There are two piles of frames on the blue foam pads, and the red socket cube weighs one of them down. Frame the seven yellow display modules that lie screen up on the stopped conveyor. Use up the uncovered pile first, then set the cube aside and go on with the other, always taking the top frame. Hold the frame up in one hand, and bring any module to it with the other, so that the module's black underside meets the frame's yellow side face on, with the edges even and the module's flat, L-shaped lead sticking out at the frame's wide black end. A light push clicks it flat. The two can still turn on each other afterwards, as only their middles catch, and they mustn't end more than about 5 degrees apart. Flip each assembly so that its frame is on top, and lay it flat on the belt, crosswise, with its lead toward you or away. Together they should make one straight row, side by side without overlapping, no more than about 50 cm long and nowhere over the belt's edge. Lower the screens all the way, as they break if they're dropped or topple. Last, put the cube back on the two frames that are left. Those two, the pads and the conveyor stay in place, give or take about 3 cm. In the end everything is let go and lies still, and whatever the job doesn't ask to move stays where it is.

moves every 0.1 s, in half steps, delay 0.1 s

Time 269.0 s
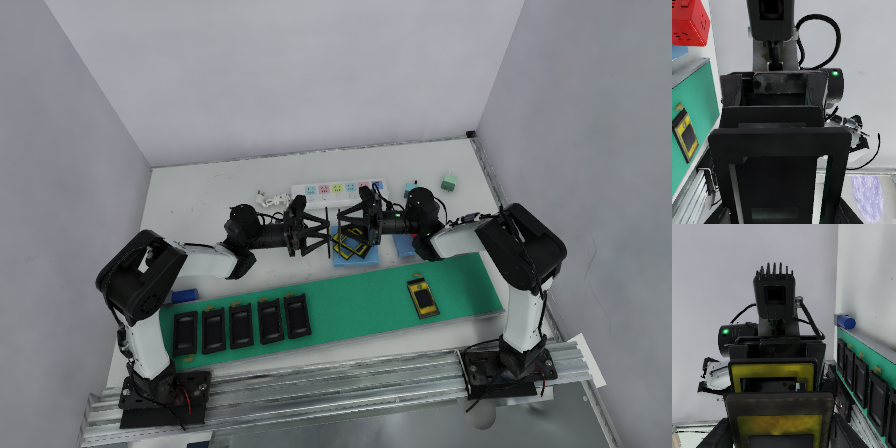C557 R494690375400499500499600495055 L489689368600500507500400504057

R500506500
R500508500
R500508500
R500506500
R500506500
R500506500
R500506500
R500506500
R500506500
R500508500496500497490 L503498496
R498508498494500497490 L503498494
R499510496494500497490 L505498493500502498490
R499508496494500499490 L505498493
R497506493494498499490 L505498493
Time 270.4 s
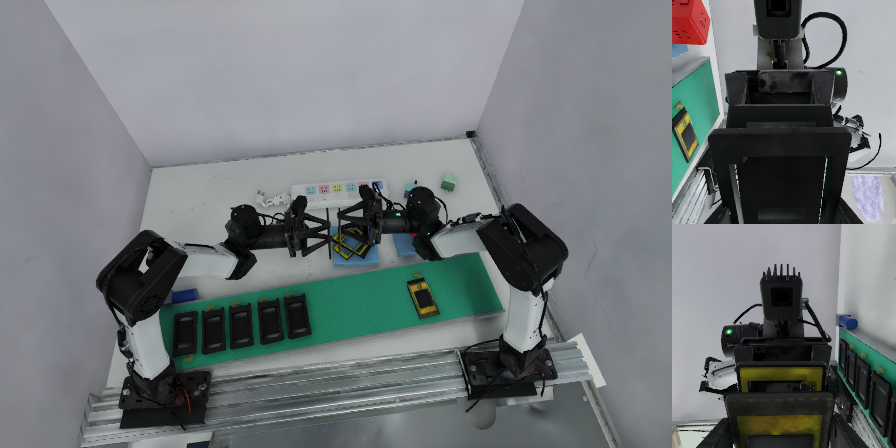C557 R494690375400500500500600494055 L489689367600500506500400504057

R495506491494498499490 L505498491500502498490
R494506489494498499490 L505498491
R492506487 L505498491500504500490
R489506480496494499490 L508498485
R485506476496494499490 L513498480500506498490
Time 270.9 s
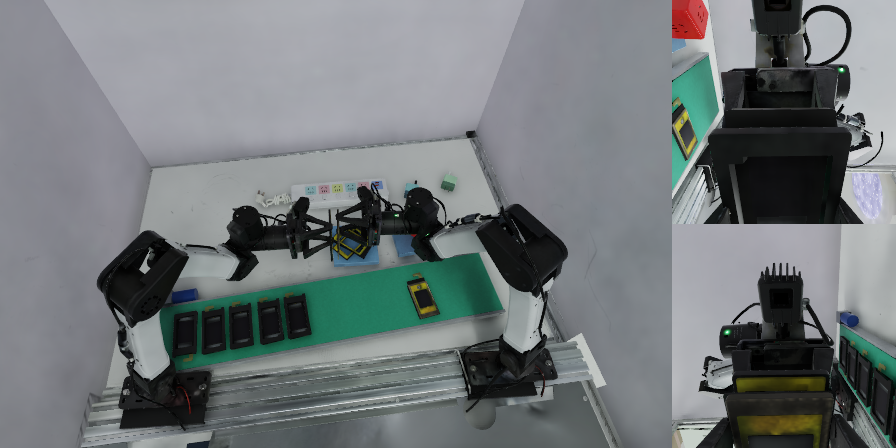C557 R493690373400500498500600494055 L490689366600500505500400504057

R484506473496492499490 L518498472500508498490
R482506471496492499490 L518498472500508498490
R479504466496490499490 L523498467500510498490
R473504462496490499490 L528496462500512498490
R467502453498486500490 L535494453500514498490
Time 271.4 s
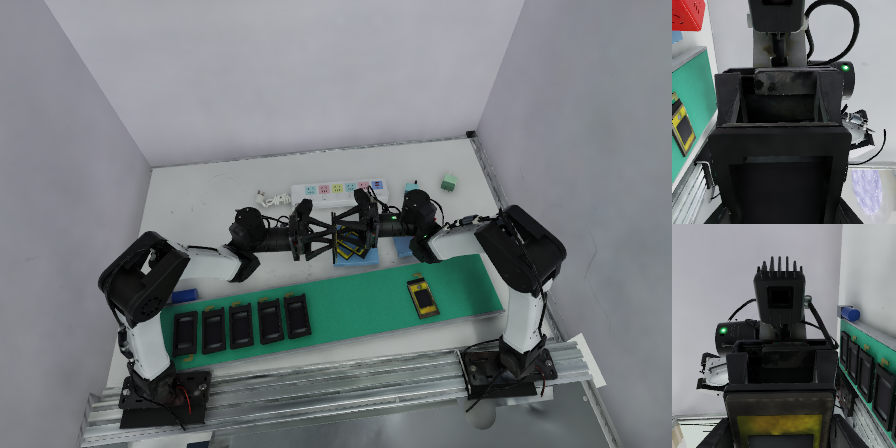C557 R492690372400500497500600494055 L492689364600500503500400504057

R460502443498484500490 L542494446502518498490
R462502444498484500490 L542494446502518498490
R462502446498484500490 L540494447502518498490
R468502455498486500490 L533494456500514498490
R475504462496490499490 L528496464500512498490
R479504466496490499490 L523496471500510498490
R482504471496492499490 L518496474500508498490
R482504471496492499490 L518496472500508498490
R485504476496494499490 L515498478500506498490
R489504480496494499490 L513498482
R492506485496496499490 L508498485500504498490
R496506489 L506498489
R496506489 L506498489
R494506489 L506498489
R494506489 L506498489
R494506489 L506498489
R494506489 L506498489
R494506489 L506498489
R496506489 L505498491
R495506491 L505498491
R495504491 L505498491
R495506491 L505498491
R495506491 L505498491
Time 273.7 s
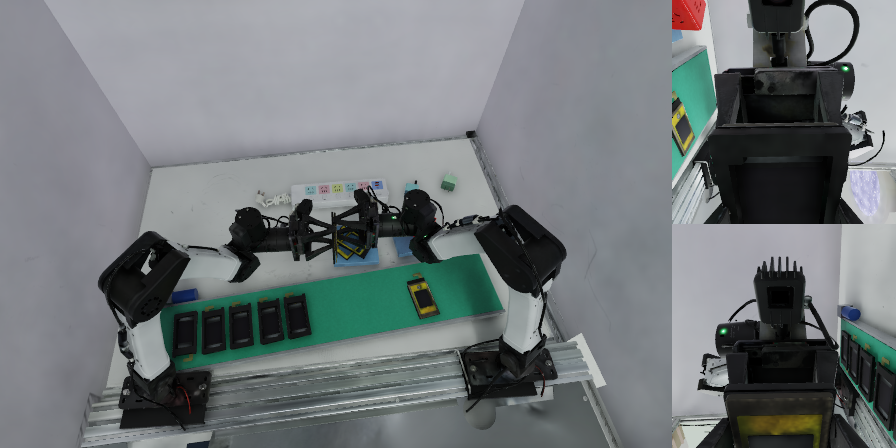C557 R492690372400500497500600493055 L492689364600500503500400505057

R495506491 L505500491
R495506491 L505500491
R495506491 L505500491
R495506491 L505500491
R495506491 L505500491
R500504500500500500514 L500500498502500500490
R505502509500502500514 L495500507500498500490
R508502513500504500512 L495500505
R511506518498506498500 L495496507
R526508528498508498500 L495496505
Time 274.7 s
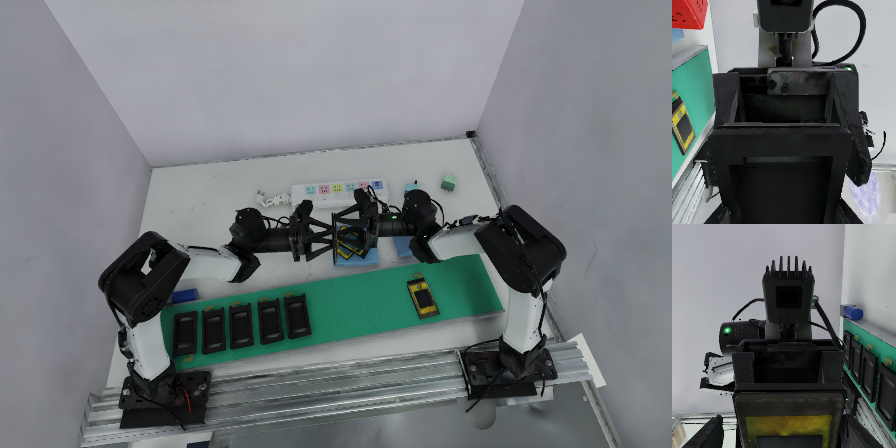C557 R492689371400499497499600493067 L492689364600500503500400506057

R541508538498510498500 L495494507
R554514542501508490500 L489496506
R566520544504506484500 L483496508
R561532537512498473500 L473506508499496508490
R551532526519490466500 L467514507498494516490
R538532516526482461500 L466528497495494532490
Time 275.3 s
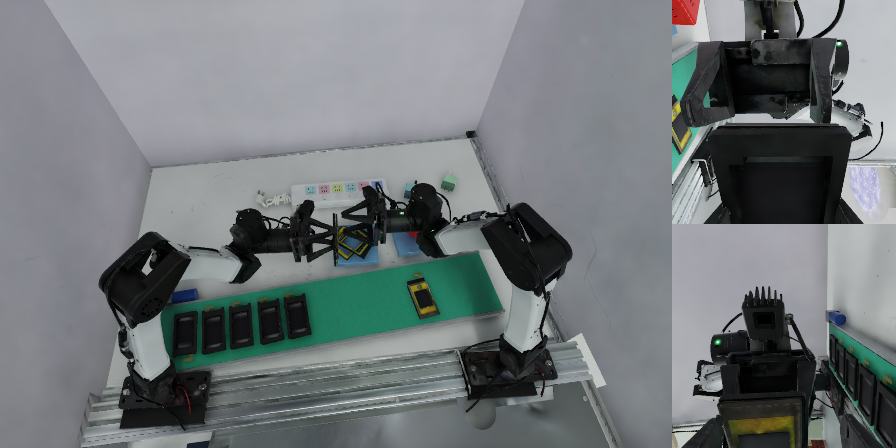C557 R498693376400506498506600494067 L493689363600500502500400504057

R535536511527476455500 L469534489496492542490
R538548506525476453500 L472546484496492552490
R544556501524474449500 L472562484493490560490
R550566493520474448500 L477574480490490567490
R551574496518474444500 L477572480492490570490
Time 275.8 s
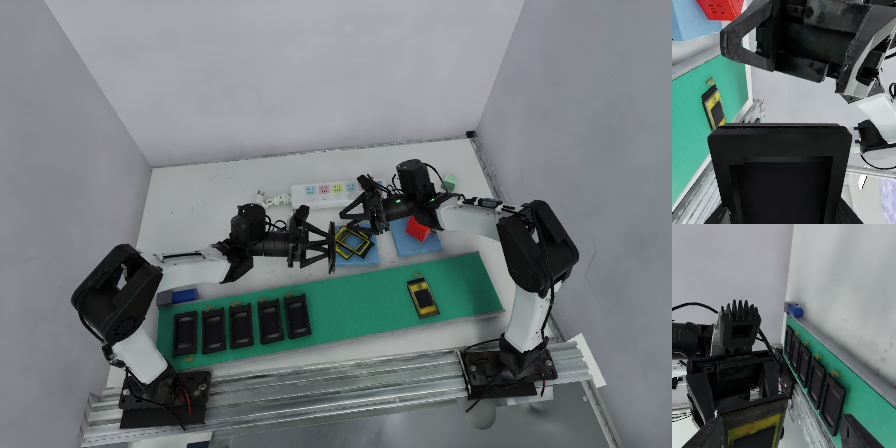C557 R498695379406531487529594518067 L491694358597525503524403506057

R553588496517476442500 L473566480494488568490
R555594494515476440500 L469564479494488568490
R558590492515476440500 L465564479494488568490
R556582492517474442500 L463560478494490570490
R552574490517474442500 L461558480496490568490
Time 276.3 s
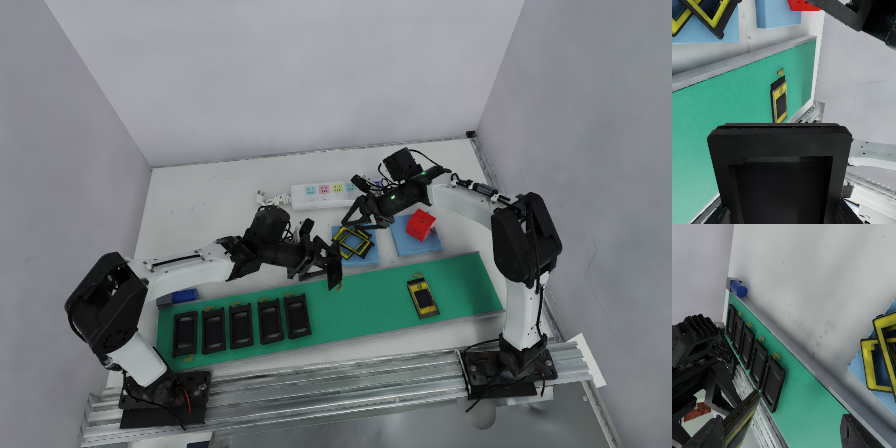C557 R502704381421559482550578537067 L492703352582557505556418509057

R550572489517472442500 L459560480496490570490
R552570492517472442500 L455568479493490572490
R553568494519474442500 L453578479491488573490
R555568496519474440500 L449580476489488575490
R557564496519474440500 L445576476491488575490
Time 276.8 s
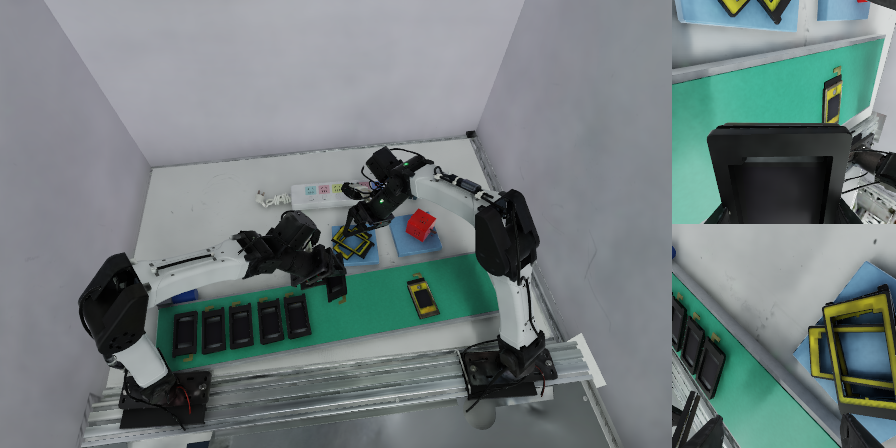C557 R504713380442579482561557554067 L492708347562578506578438510056

R554562502519474440500 L445570476491486575490
R558560503519474440500 L443564477491486573490
R560558503517476442500 L438562479491484572490
R560552503514478445500 L436556482490484565490
R556544502511482453500 L435546486491486557490
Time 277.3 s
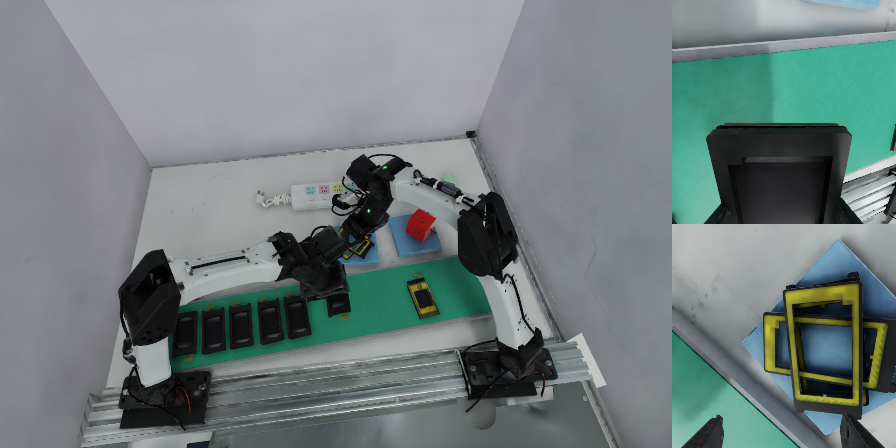C557 R506722381472595489564527572067 L493718341530595505595470511056

R554536504508486459500 L436538493493486547490
R552532504508488463500 L440532497494488540490
R550528503507488465500 L443528500493490535490
R548528503505490466500 L449528501493490531490
R544522501502492472500 L453520501494492527490
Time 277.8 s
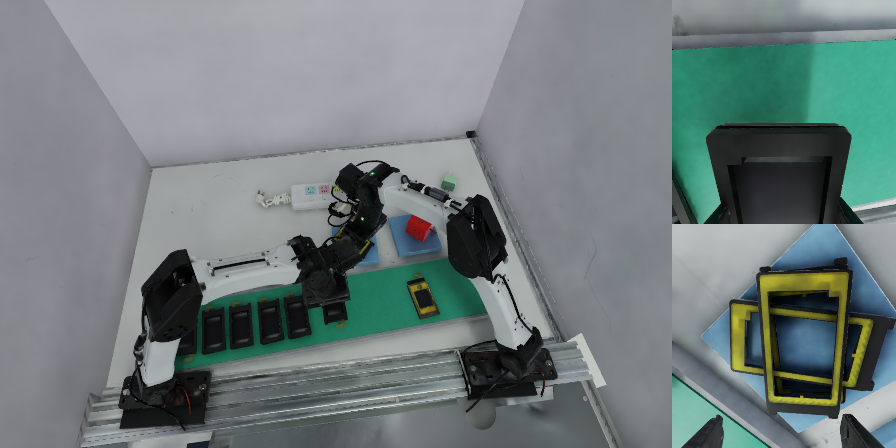C557 R509726381488599496560510579067 L491723339515599504598484514057

R544522503500494474500 L453520501494492525490
R544520503500494474500 L455518501494492523490
R542518502499494478500 L457514506495492521490
R538516500497496481500 L457512504495492519490
R539514498494498485500 L457508504495492518490
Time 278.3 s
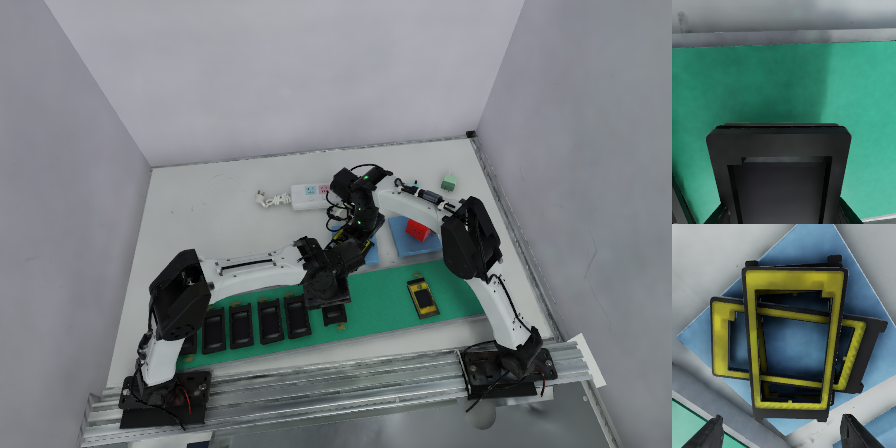C557 R509727382494600500558503581067 L490725339512599504598487515057

R539512498492500485500 L459506504495492518490
R539512496492500485500 L457506504495494518490
R535512497494500487500 L457506504495494518490
R529508498495500491500 L461506504495494518490
R518502501 L467506503496494514490
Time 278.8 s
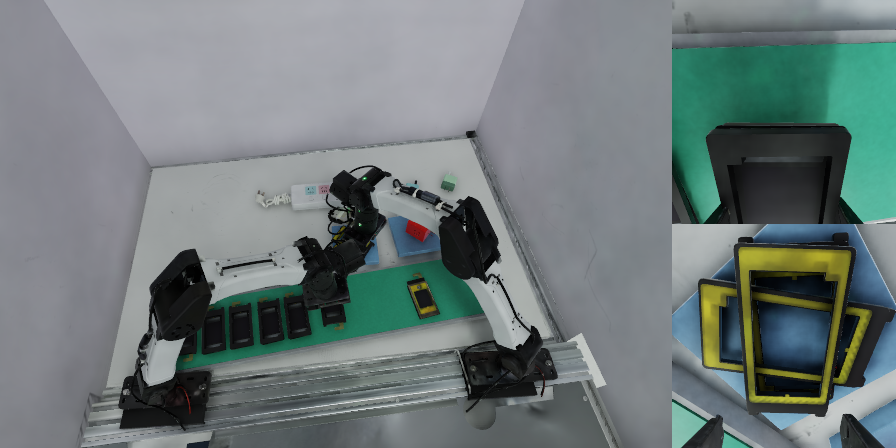C557 R512729381499600499557501582067 L489726339510599503598489515057

R514502502 L475504502496496512490
R508502501 L481504503497498508490
L490502502
hold
hold
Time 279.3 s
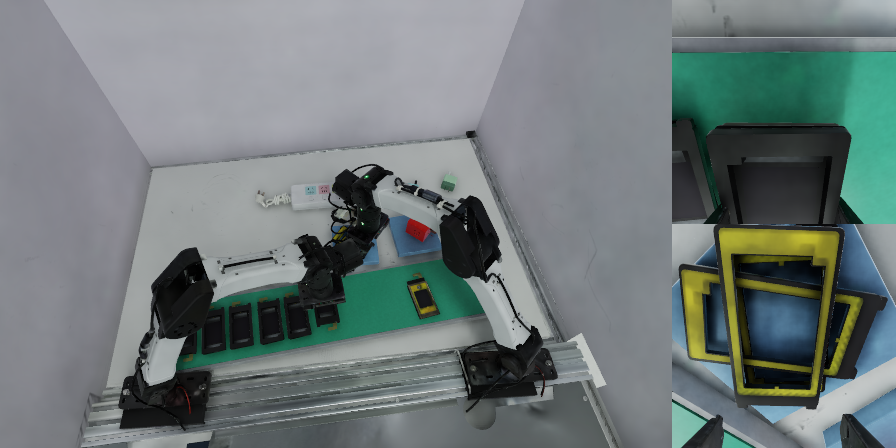C557 R514729382501600498557501582067 L485726339504600502598496517057

L504498501
L504498501
L504500499
L504500499
hold
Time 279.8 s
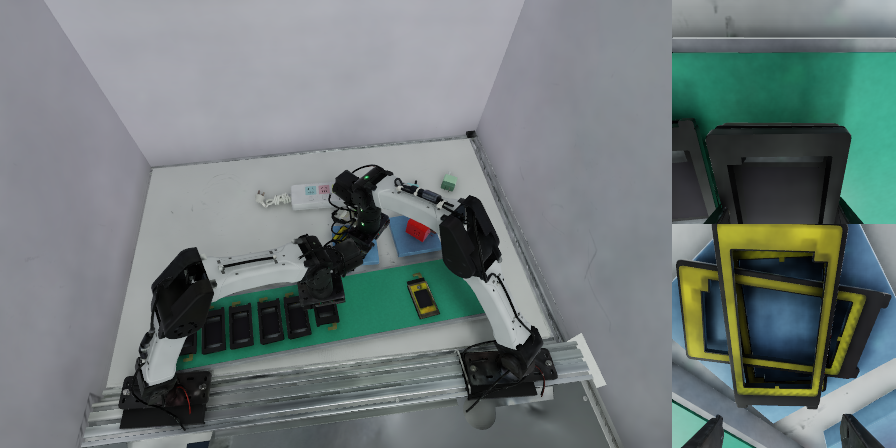C557 R514729381501600498557501582067 L485726339504600502598496517057

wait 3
R498504500500502500500 L504506501
R498510500500504500500 L504512501
R496520497500506500500 L506522501497500504490
R496528499500506502500 L506528503
R494526501502506502500 L506526503
R491524505502506502500 L502520500497500504490
R489522506503504505500 L502514500
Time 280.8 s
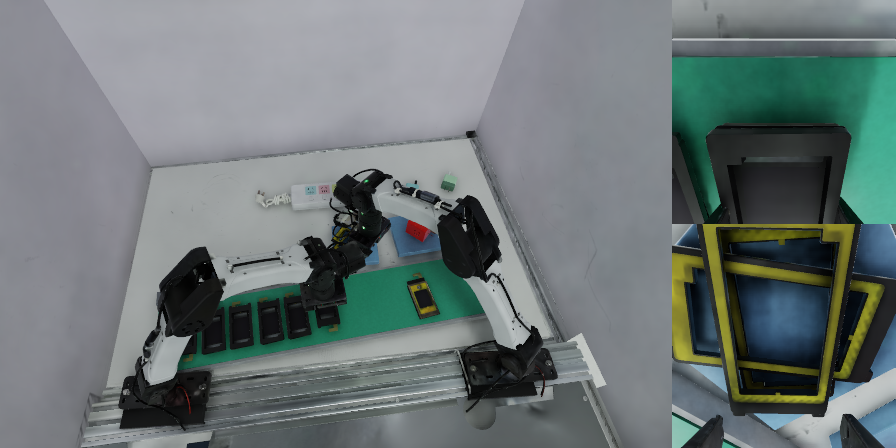C557 R515732380503600496558502581067 L486730339501600500598499517057

R489522506 L504514501
R491522505 L502516500497500504490
R491518505 L502518500
R491512507 L502514500
R491512505 L500510500
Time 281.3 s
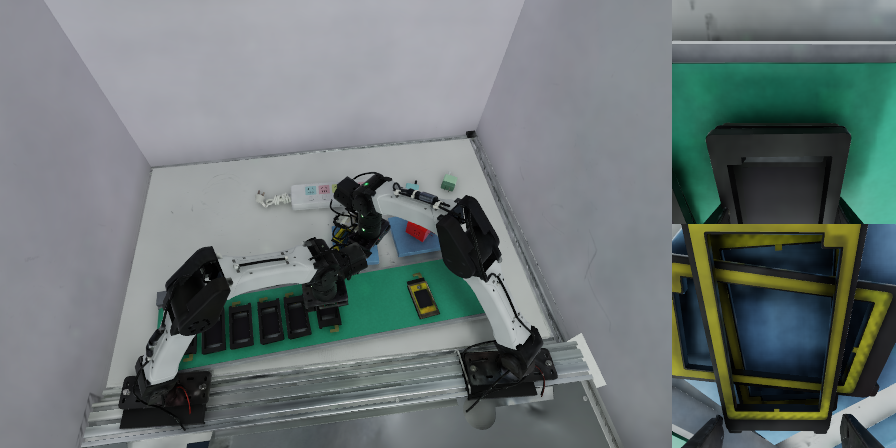C557 R515735381502600497559501581067 L487733340500600500598500517057

R493510505 L500508500
R493508503 L500508500
R493508503 L498508498
R493508503 L498508498
R493508503 L496508497
R496508501 L496508497
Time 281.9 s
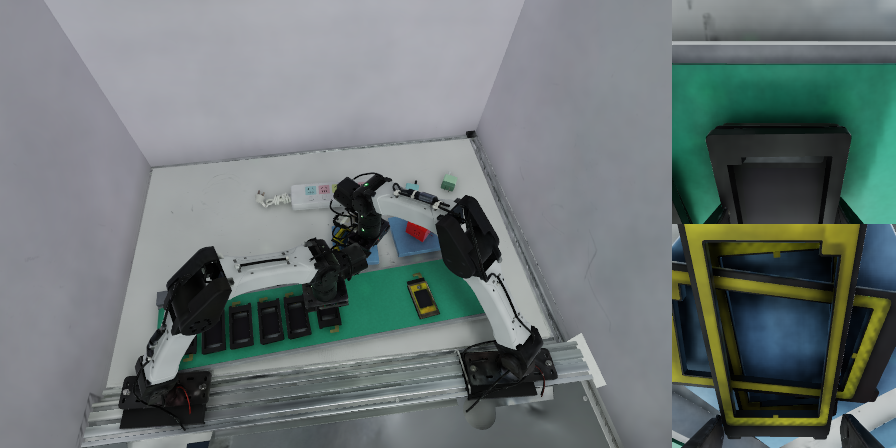C557 R514735381501600498559501581067 L487733340500600500598500517057

R498506502 L496508497
L496508497
L496508497
L496508497
L496508497
L496508497
L496508497
L496508497
L496506497
L496506497
L496506497
R498498500500500500474 L498504500
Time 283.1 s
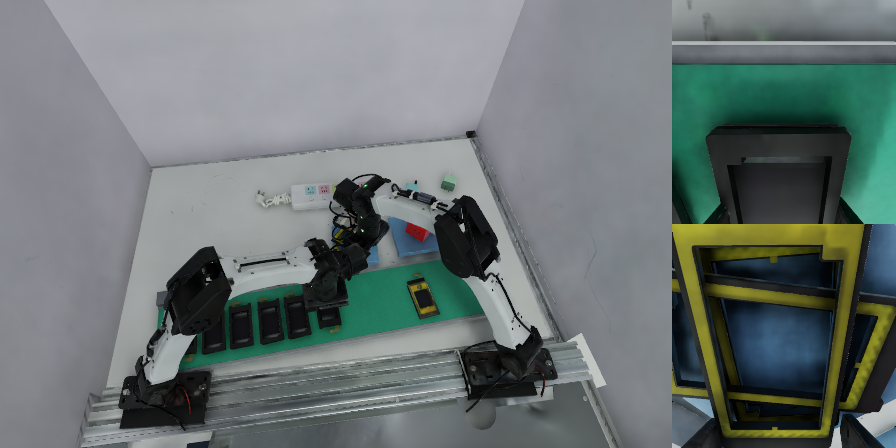C557 R514736381501600498560501580067 L487733340500600500598500517057

R498498500500500500474 L502500500
R498498500500500500482 L502500500500500500514
R498498500500500500486 L502500500500500500506
R498498500500500500486
R498498500500500500486 L500494500
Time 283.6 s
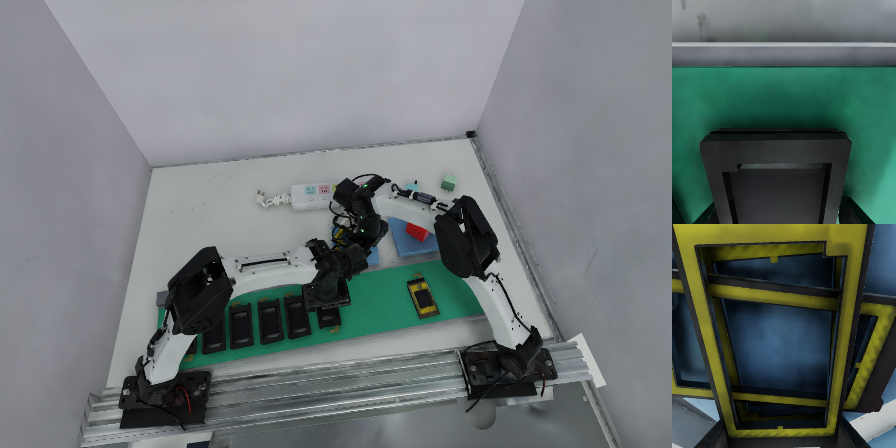C557 R514736381501600498560501580057 L487734340500600500598500517062

L500492498
L500492498
L500492498
R498494500 L500488500
R498490500 L502482500503500496500
R500478500502500502490 L502470500503500494500
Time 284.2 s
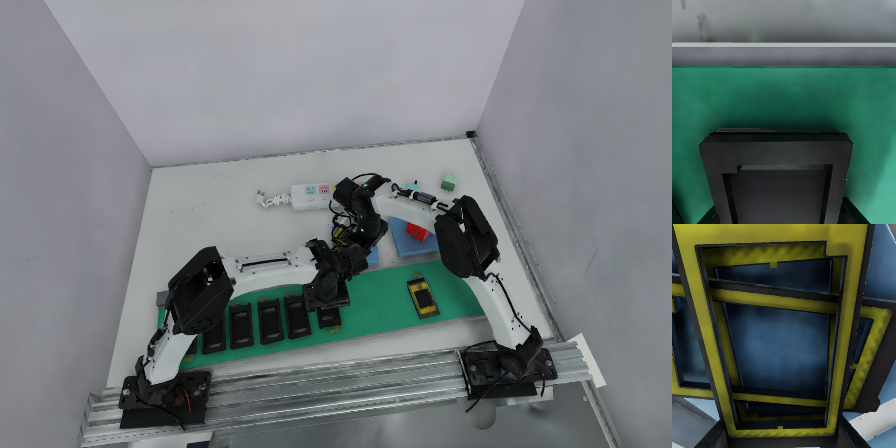C557 R514736382500600498560501580057 L487734340500600500598500517062

R500468498504500503490 L502458500503500492500
R503456496 L502442500503500492500
R503442496 L502428500503500492500
R501430496501502506490 L502416500503502492500
R499424496501504510490 L506408503505502491500
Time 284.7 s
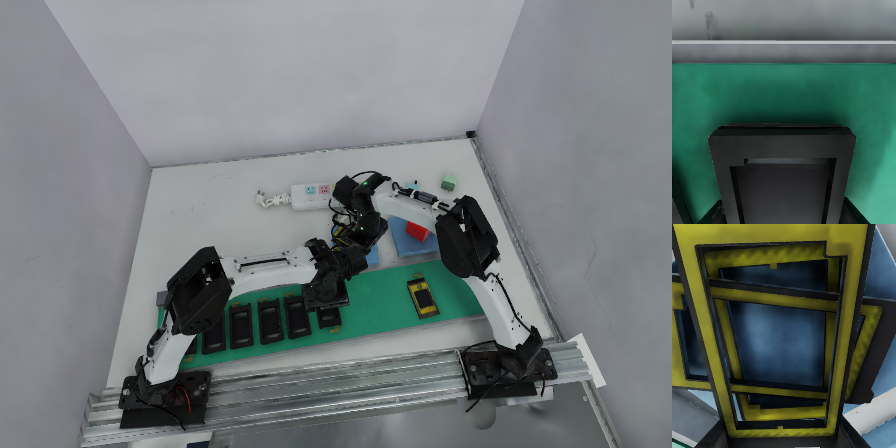C557 R513733382501600498560501580057 L486732339499600499598501517062

R496424487495508519490 L507410509507510483521
R492422483489512531490 L502416512505518479521
R487420480486518540490 L502424516506530471514
R487424478481522548490 L497436522507538465500
R490434474477524549490 L496446524510544461500
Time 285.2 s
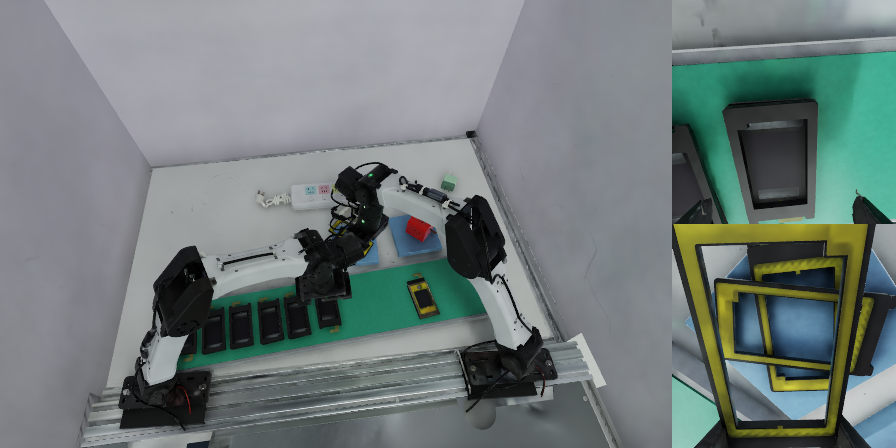C557 R511724379488599492564514576057 L485723341507600500599493508082

R483440475476526553490 L506448527514548458500
R475442476476526555490 L516446529519550454500
R471438477477524557490 L520444527523552453500
R467434479479524560490 L522442528527552453500
R466432481481524562490 L522440530529552454500
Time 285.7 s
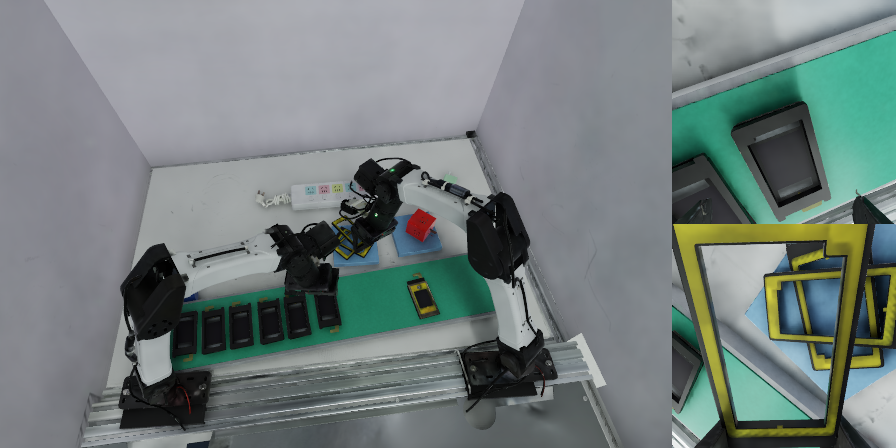C557 R510719375465592482568538562057 L482721344524597500596477485082

R466430481481524562490 L524440532533552454500
R466428485481524562490 L522440532535550455500
R466424487481524562490 L522440530537550455500
R466424487480524564490 L522438530539550455500
R468424487480524564490 L524434530543548456500
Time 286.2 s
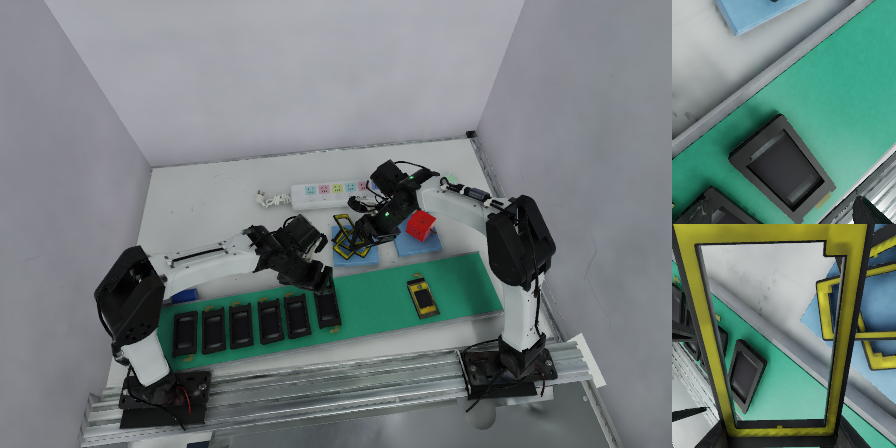C557 R507713370438576478563564543057 L481718348542591503583463458082

R467420489482524564490 L524434530545548456500
R467418491484524564490 L522432530549546457500
R469414493484524564490 L522430530551546457500
R471412494486522567490 L522430530553546457500
R473410494486522567490 L522428530555544460500
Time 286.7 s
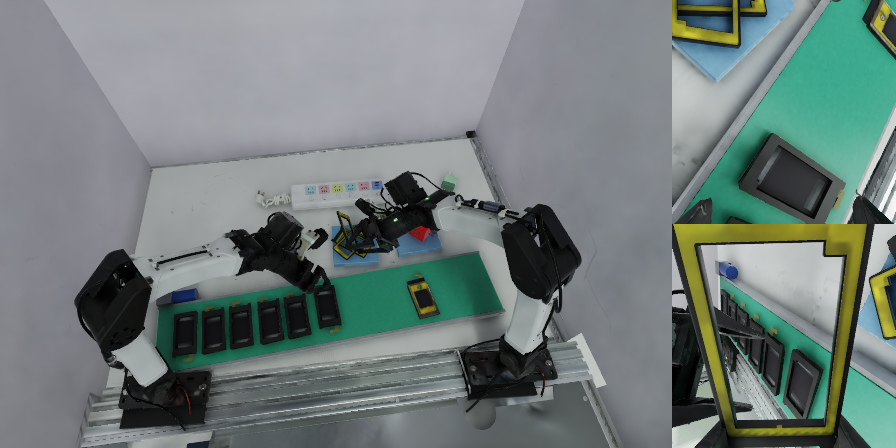C557 R502707366416551482548586519057 L481715352559580508561462431082

R473408492488520567490 L522428530557544460500
R475402490490520565490 L520428527559542460500
R475396490492520566490 L518426527560542462500
R472392482494518566490 L518424527562540463500
R465394479499514559490 L518422527564540463500
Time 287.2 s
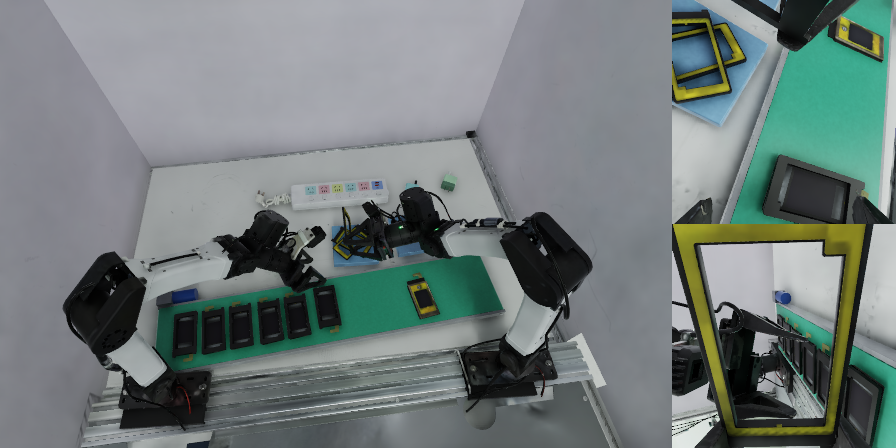C557 R499702365404526492527596499057 L480713355570570511542472414082

R462406482503512551490 L517424525562536465500
R471430492505512537490 L515428518551530469500
R476458496504510525490 L515426518553528471500
R482474497504508517490 L515426518553528471500
R488480498506506513490 L512430514548524475500
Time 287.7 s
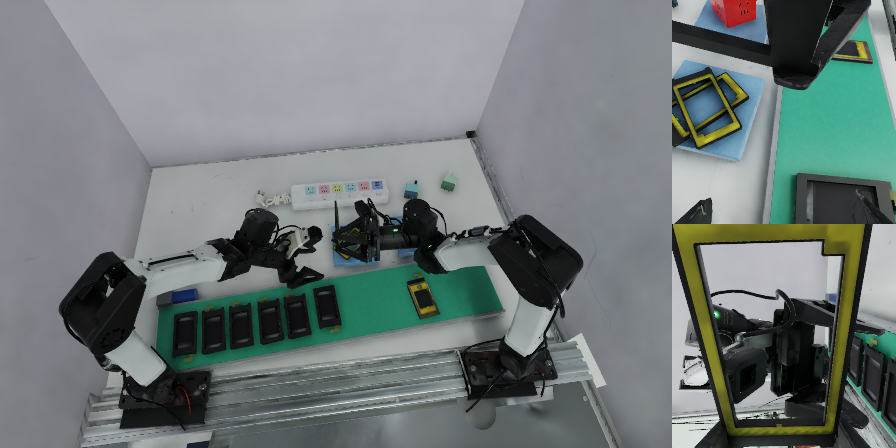C557 R492691362400505496505600494057 L481710359580558515523492403082

R492482499509506509490 L510432516548524475500
R498480502511504510490 L508432515552524475500
R500478502511504510490 L508434513548522475500
R502478500511504510490 L506436513550524475500
R500478500511504510490 L508436513554524476500
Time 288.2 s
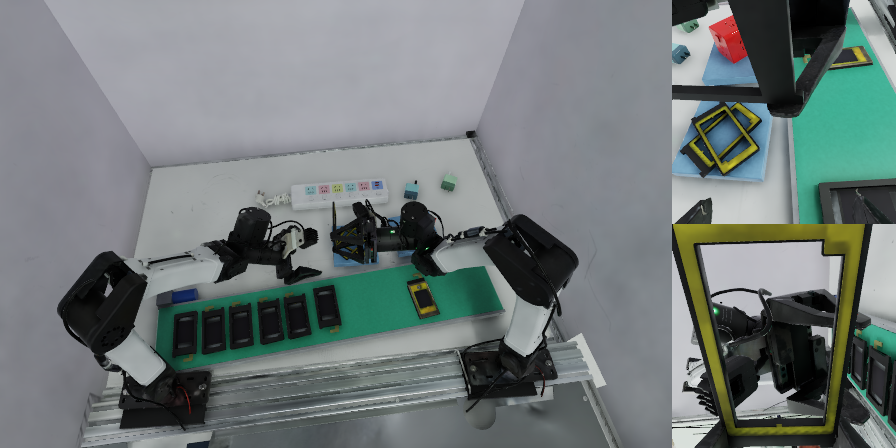C557 R491692362400505497505600493057 L481707362585550517514509401082

R500482500511502508490 L508438511550522479500
R502488498507502505490 L507446507539516482500
R503494496 L508454503526512486500
R503500496 L506462501518510487500
R503502496 L504466501514508488500
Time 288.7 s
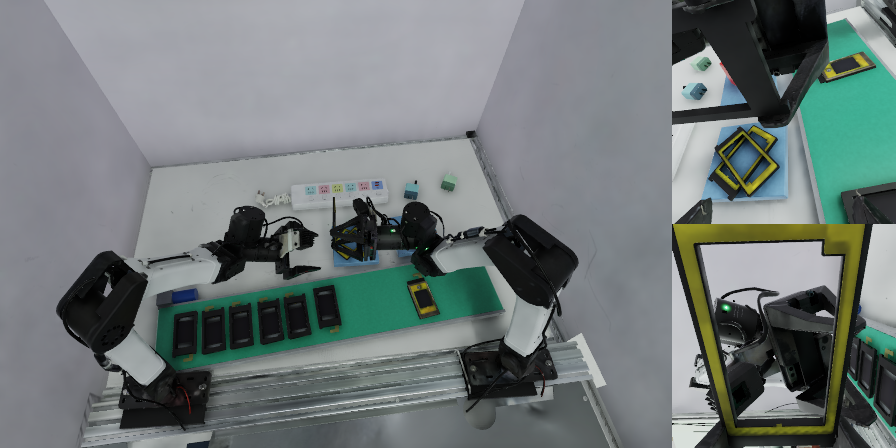C557 R490689363400501499501600497057 L481704363589542518508526404082

R503504496 L504468501512506490500
L504470501511506492500
L502474498509504491500
L502478498507504493500
L500482500505502495500
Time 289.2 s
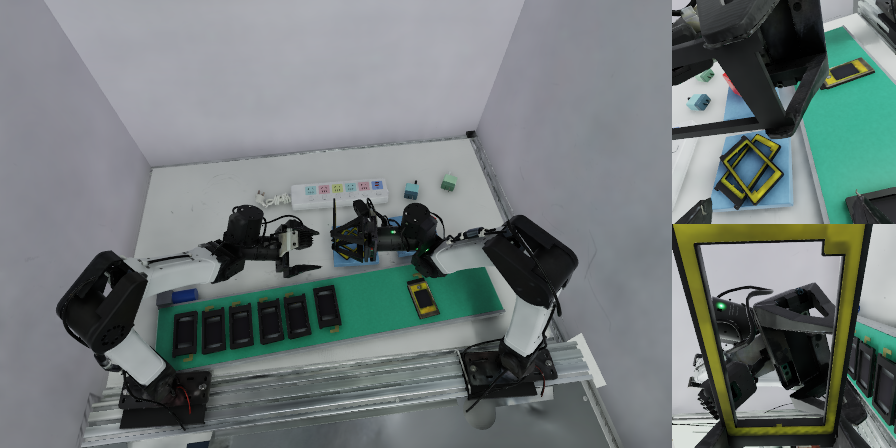C557 R491690362400501499501600497057 L482702363591538517506529405082

L500484500
L500488500
L500492500
hold
hold
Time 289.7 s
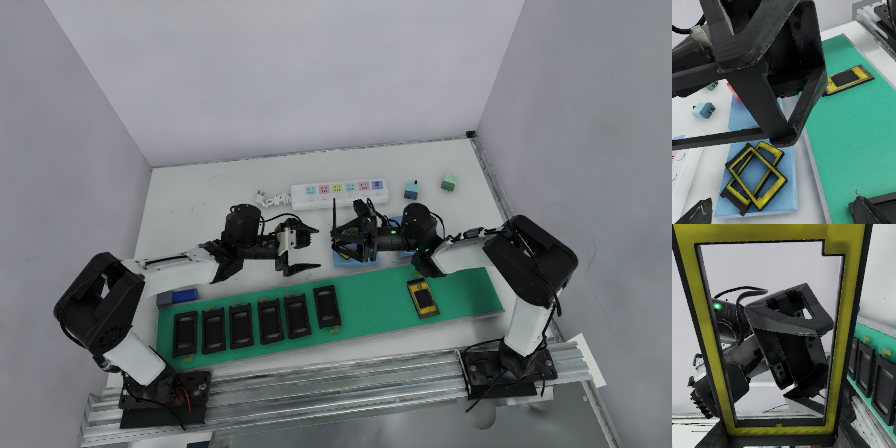C557 R491690362400501499501600498057 L482699363592536517506531405082

L499498506514504498500
L498492512529508494500
L496488516544512492500
L496490516550516491500
L498492516554516492500
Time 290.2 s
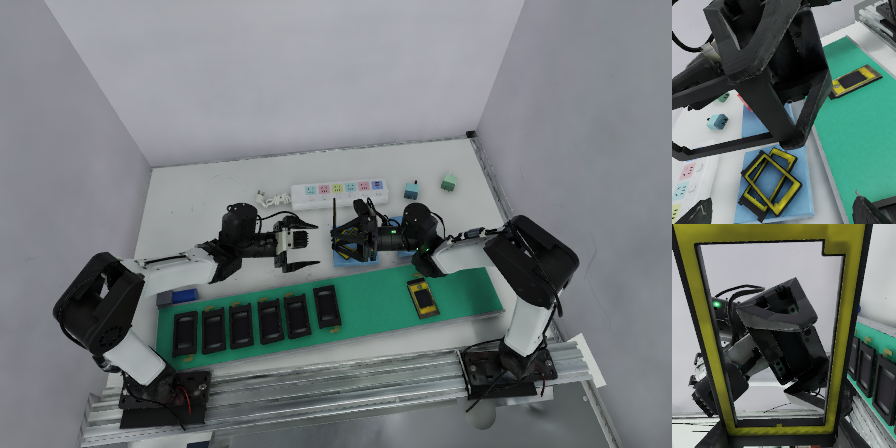C557 R491689362400501499501600498057 L481697365593531519504543410082

L500496516554518492500
L500504516553516494500
L498508516555514496500
L498506514555514496500
L498504514555512496500
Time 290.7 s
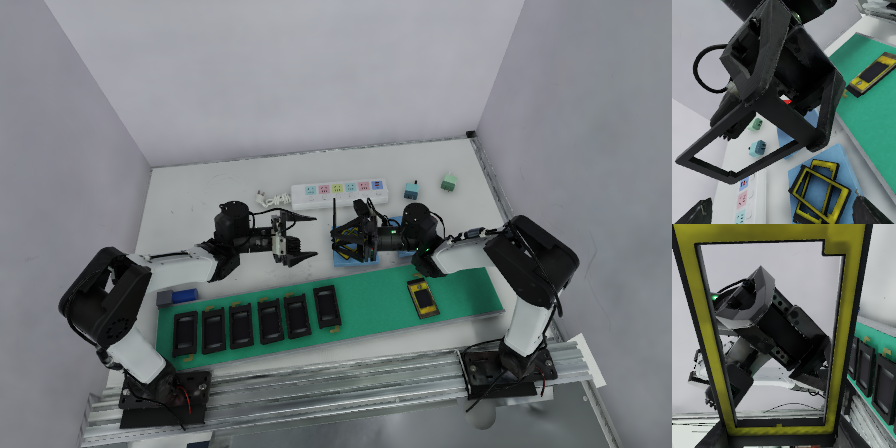C557 R491689362400501499501600498057 L480692368597518518500571429082

L498504516555512496500
L498506516555510496500
L498506516557510496500
L499504518557508496500
L499502518557508496500
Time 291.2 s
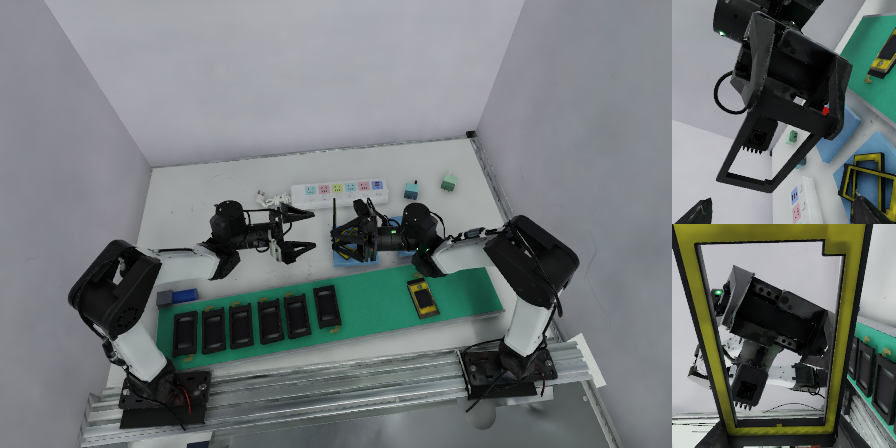C557 R491689362400501499501600498057 L479690371599507516500592461082

L499500520557506496500
L503498521555506496500
L509494524553504496500
L517496523541502496500
L523500522527500498500
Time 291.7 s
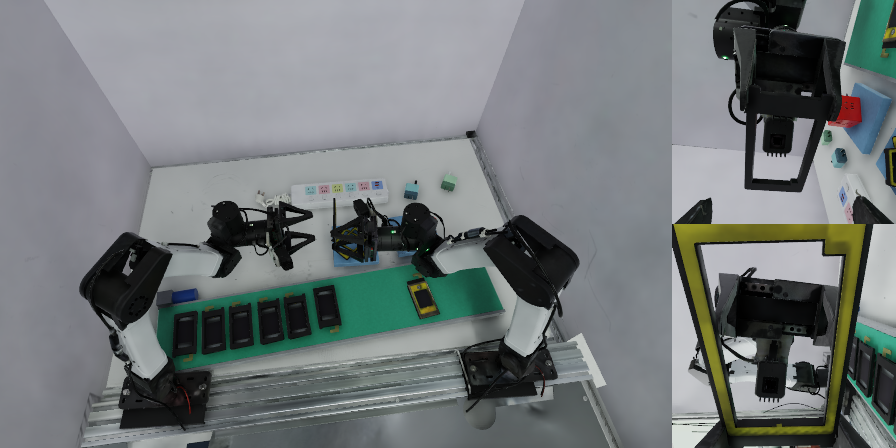C557 R491689362400501499501600498057 L479688373599500512501599489082

L524506518516500500500
L528508516510500501500
L526512516
L530516515
L529520510
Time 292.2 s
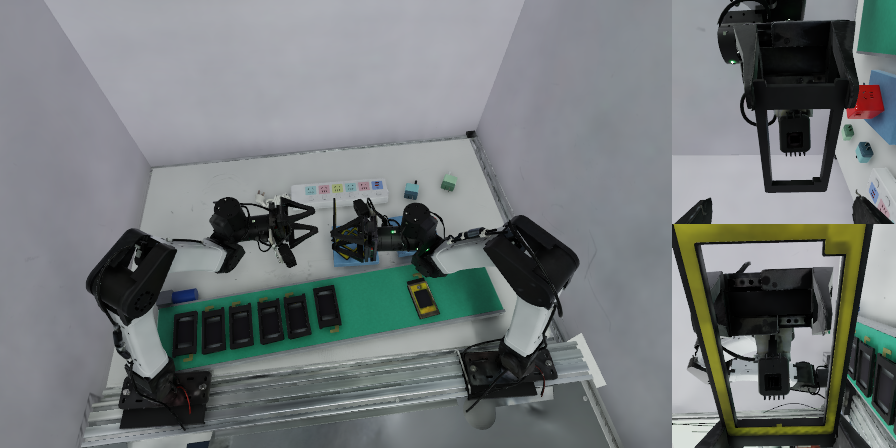C557 R491689362400501499501600498057 L481686375599497512503600502082

L525522510494498501500
L519522511493496503500
L516522513493496503500
L514520512493496503500
L514520512493496503500
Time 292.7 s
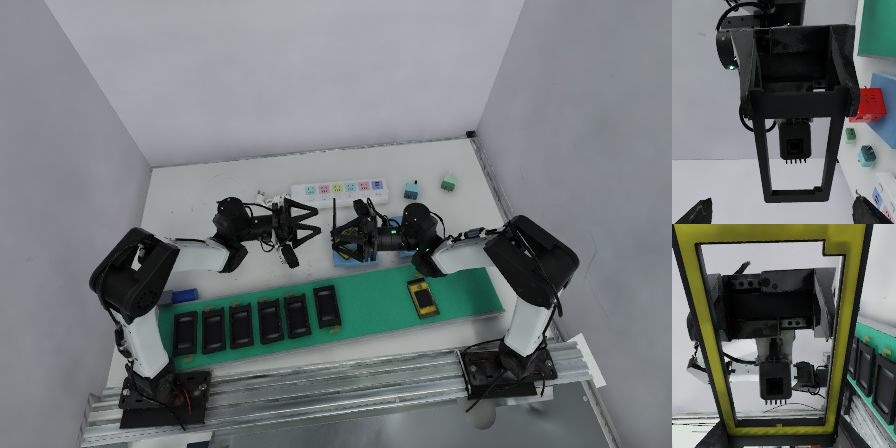C557 R491689362400501499501600498057 L482686375599497510503600503082

L512518512493496503500
L509516509493496503500
L503510507496496501500
L501504504
hold
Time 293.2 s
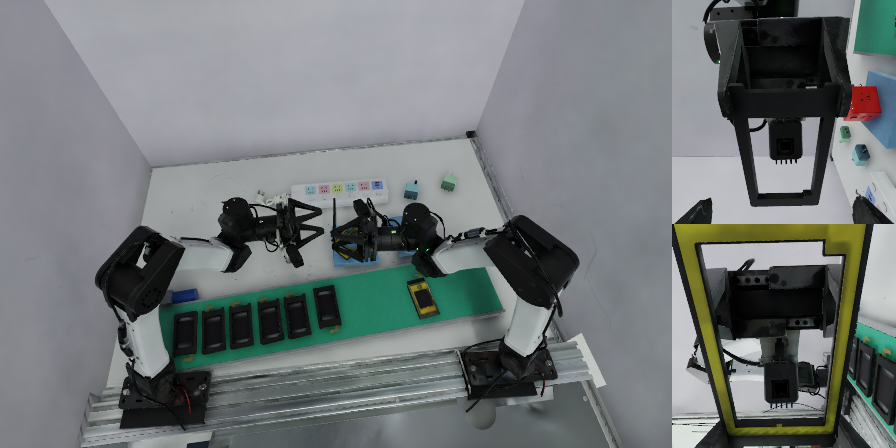C557 R491689362400501499501600498057 L484688376599498512502600501082

hold
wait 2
R497500493500498500490 L503500492498504500500
R494500489500496500490 L508500489
R489500480500494500490 L513502484500506500500
R487500476500492500490 L513502482500506500500
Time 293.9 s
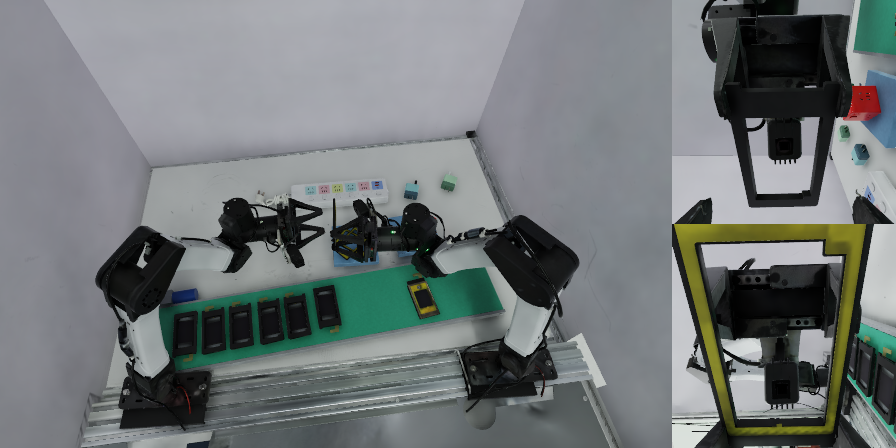C557 R490689362400501499501600498057 L485688376599498512502600501082

R487500478500494500490 L511502483
R489500482500494500490 L508500485500506500500
R490500482 L506500485500506500500
R490500484500496500490 L506500485500508500500
R490500484 L507500483500508500500
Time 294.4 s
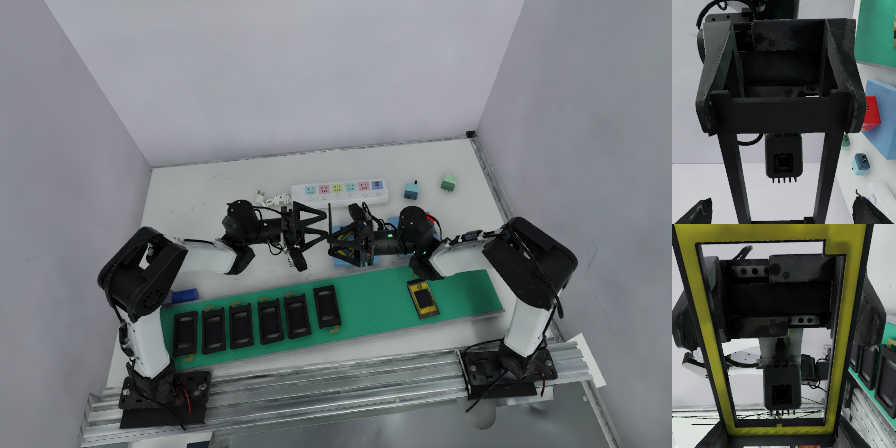C557 R488689358400501495501600498057 L487689373600498509502600501082

R492500485500496500490 L507498483500508500500
R496500489 L504500484500508500500
R497500493 L502498488500506500500
L499500492
L499498492
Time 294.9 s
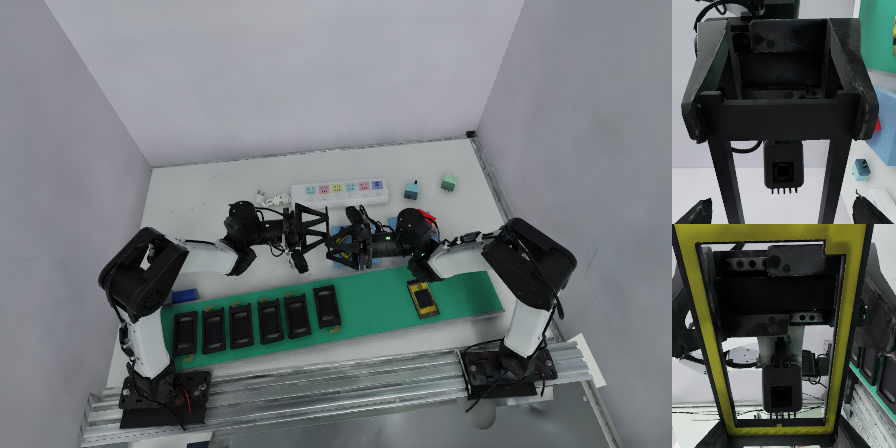C557 R487689356400501493501600498057 L488689372600498508502600501082

L499498492
L499498492
L499500492
L499498494
L499498496
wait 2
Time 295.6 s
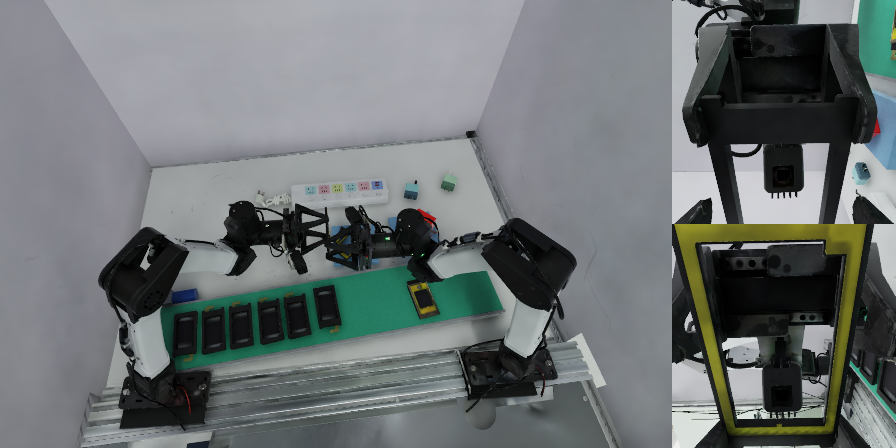C557 R487689356400501493501600498057 L488689371600499506501600501082

hold
hold
L500498500500500500460
L500500500500500500460
L500500500500500500472
L498498500500500500486
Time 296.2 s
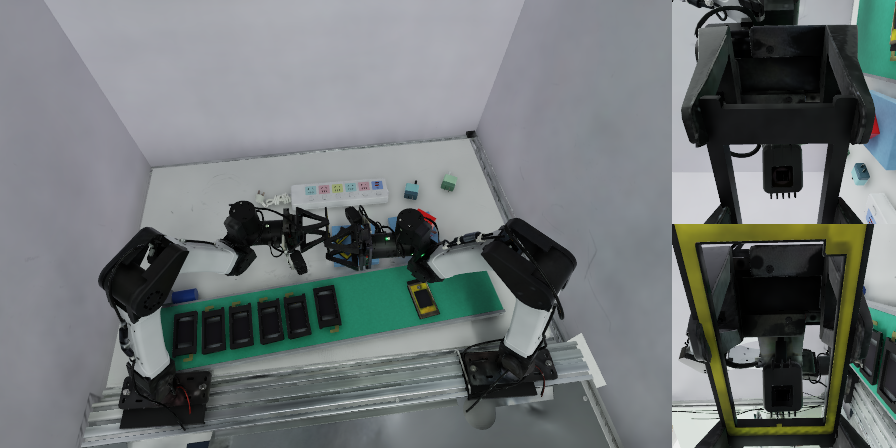C557 R487689356400501493501600498057 L488689371600499506501600500056

L498498500500500500486
L500498500500500500486
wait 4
R500500502500500500516
R500500500500500500516
R500500500500500500513
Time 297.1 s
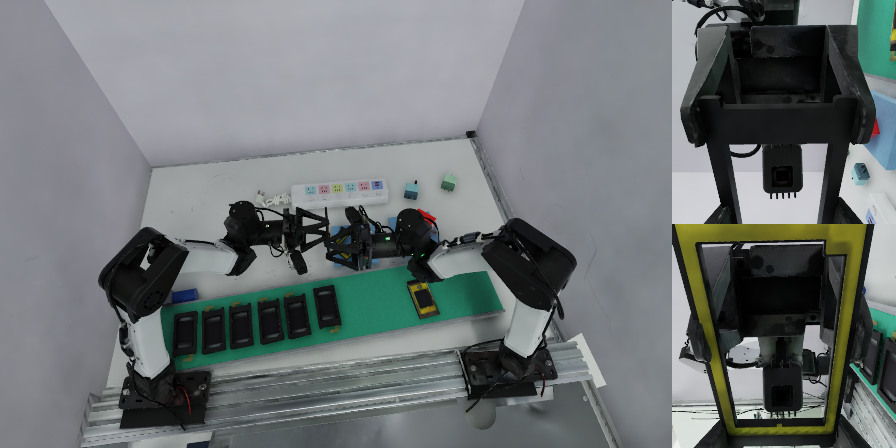C557 R487689356400501493501600498071 L488689371600499506501600500056

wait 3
R505500505
R511500508
R528502512500498498500 L500496498498500500490
R546502519 L501496496494500499490
R562510517504498488500 L501496492482500499490
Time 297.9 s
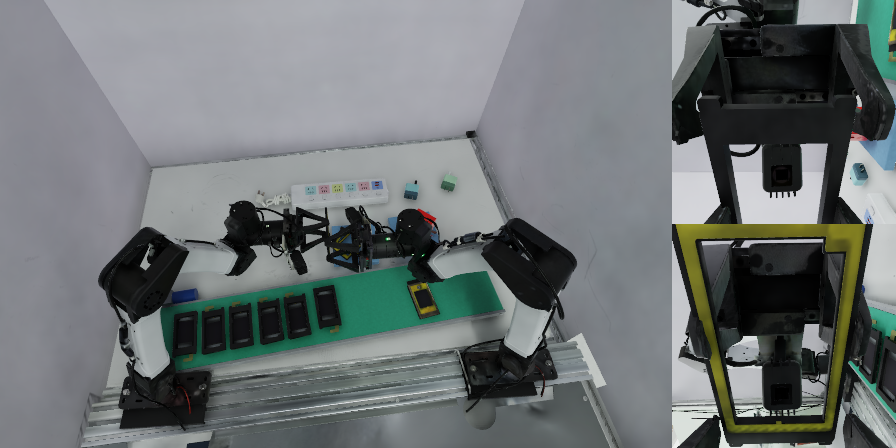C557 R489690356400502493502600497071 L488689371600499506501600499056

R571516513507498481500 L502498486470500498490
R569530500509496467500 L501500480460500498490
R568546490508494457500 L502504476452498499490
R567566486506494446500 L502504476447498500490
R569580484503496440500 L501502480445496500490
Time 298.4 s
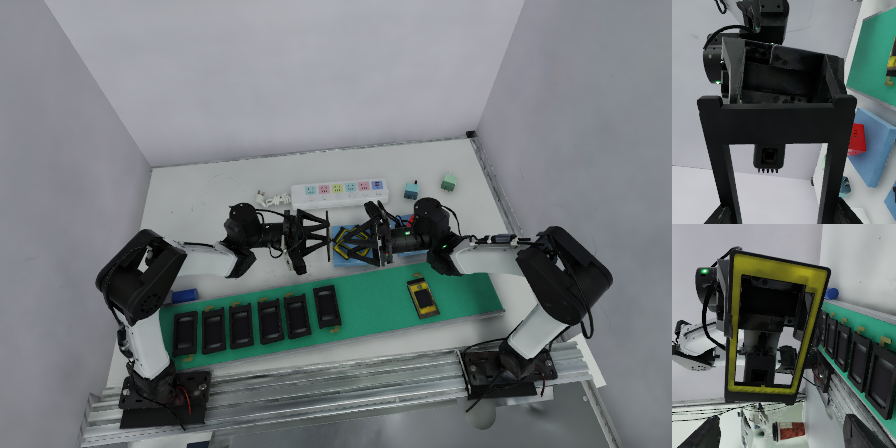C557 R501691357402517494517598504071 L489688367600499504502598479056

R569582484503496438500 L500504484445494500490
R570574490505498438500 L500510486445494502490
R574568493509498439500 L499512490455494501490
R576564495509500439500 L499512494463494503490
R578562493509500439500 L498512498457494502490
